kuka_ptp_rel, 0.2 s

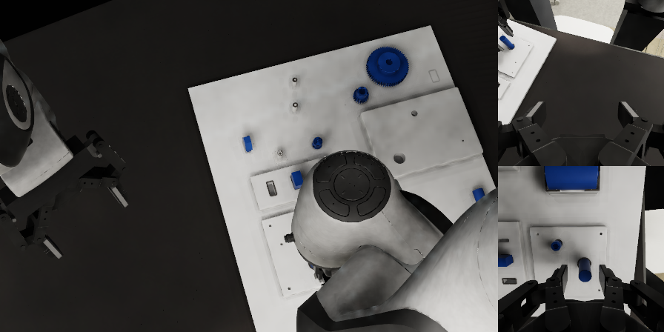R joints 15 -2 8 -170 3 168 75, 295 -126 58, 0 0 -100, -99 16 0, 40. L joints -8 9 -3 -124 -12 106 115, 421 119 189, -46 -12 -88, -26 97 0, 85. Camera 168 33 1017, 28 -13 -95, -42 -91 0

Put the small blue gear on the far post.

R: PTP_REL {A1 -0.05, A2 -4.02, A3 -0.35, A4 0.09, A5 1.00, A6 -4.00, A7 -1.32}
R: GRIP(40.0)
L: GRIP(85.0)
